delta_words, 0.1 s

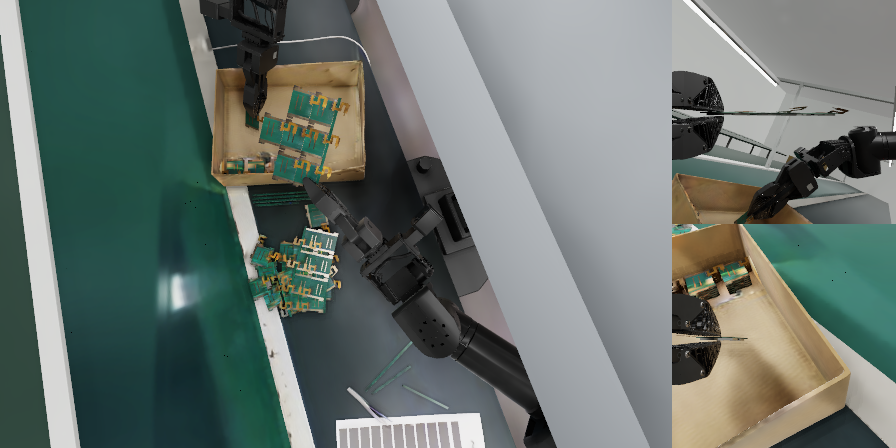R -200 709 421, -25 84 -48, 36 54 76, 4. L -48 538 183, -69 -21 69, 13 91 40, 3. Camera 766, 0 98 20, 100 0 0

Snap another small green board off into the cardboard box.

R right 2 down 4 away 3 tipaway 2 tipright 1 open 19 L right 0 close 3
